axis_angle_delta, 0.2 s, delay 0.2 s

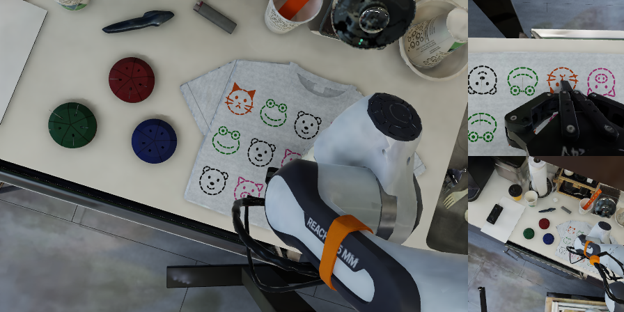R 370 83 195, -36 13 -92, 32 95 1, 2. Camera 439 300 1010, 1 -15 -99, 1 -99 15

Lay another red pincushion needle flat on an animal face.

position: 0.0 0.0 0.2; rotation: -0.97 0.07 -0.23 0.5; gripper: 1.7
